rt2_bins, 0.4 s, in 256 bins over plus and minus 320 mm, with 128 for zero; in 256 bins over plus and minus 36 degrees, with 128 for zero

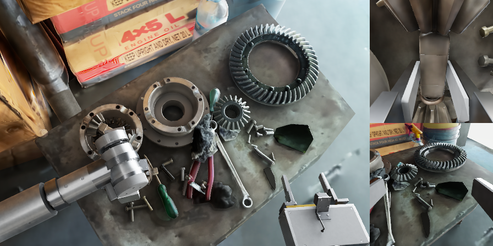R 366 -408 179, 93 1 -37, 0 -100 -3, 80. L 426 -8 50, 0 1 -100, -98 -18 0, 23. Camera 246 -88 938, 33 -8 -94, -7 -100 6

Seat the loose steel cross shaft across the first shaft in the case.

0 128 128 128 128 128 128 2 127 127 133 128 128 128 255
